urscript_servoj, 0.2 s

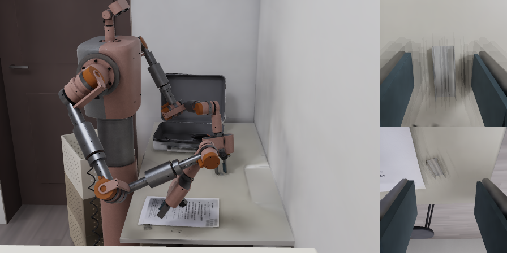R joints 129 -57 -105 -83 49 145 16, 283 -465 80, -53 0 -85, 1 -100 -1, 33. L joints -120 -103 149 -79 -18 92 -2, 470 9 19, 11 -18 -98, -87 -50 -1, 33. Camera 518 -1776 879, -10 93 -34, 99 10 0
servoj([2.2434, -0.9971, -1.8410, -1.4536, 0.8486, 2.5316, 0.2719]) # right
rq_move(149) # right
servoj([-2.0878, -1.7896, 2.5983, -1.3800, -0.3228, 1.6096, -0.0424]) # left
rq_move(146) # left

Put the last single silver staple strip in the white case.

servoj([-2.0736, -1.7882, 2.6000, -1.3709, -0.3122, 1.5904, -0.0408]) # left
rq_move(142) # left
